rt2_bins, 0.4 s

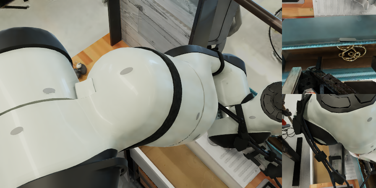R 770 -205 281, 41 1 -91, -6 100 -1, 86. Camera 306 -251 1033, 30 38 -87, 79 -61 0

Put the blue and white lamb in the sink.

0 91 126 150 128 134 128 8
